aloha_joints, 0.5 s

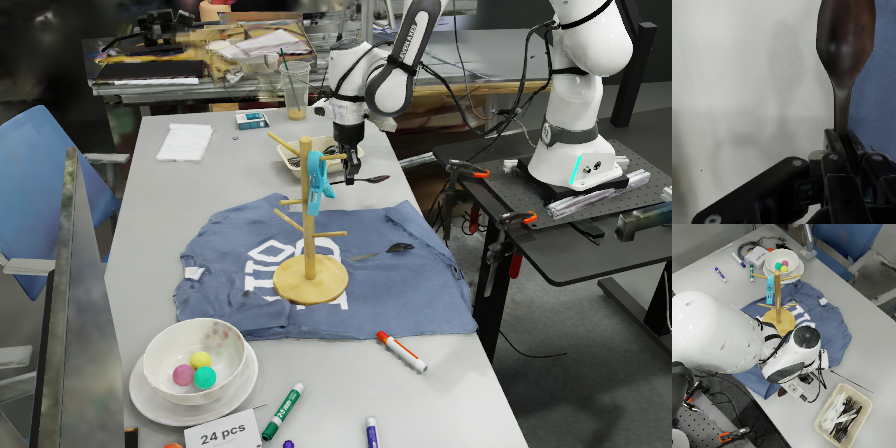R joints -15 27 -2 -132 3 158 -16, 487 -160 85, -2 1 -100, 6 100 0, 8. Camera 918 1086 892, -25 -78 -58, -95 30 0
[-0.270, 0.470, -0.041, -2.311, 0.046, 2.766, -0.281, 0.09]

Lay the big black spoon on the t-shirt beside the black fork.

[0.009, 0.357, -0.002, -2.514, 0.021, 2.871, 0.019, 0.00]
